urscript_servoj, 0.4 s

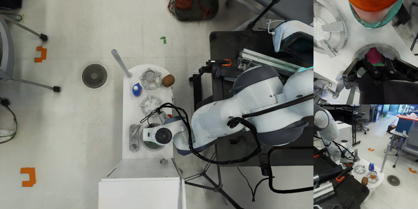R joints 19 97 0 -63 -6 165 -22, 579 209 -20, 8 1 -100, -72 69 -5, 53. Camera 581 166 1035, 0 -13 -99, -100 -3 0
servoj([0.3309, 1.6993, -0.0001, -1.1024, -0.0971, 2.8853, -0.3839])
rq_move(101)

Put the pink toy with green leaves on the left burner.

servoj([0.2611, 1.3634, 0.0013, -1.5194, -0.1053, 2.9520, -0.4413])
rq_move(220)
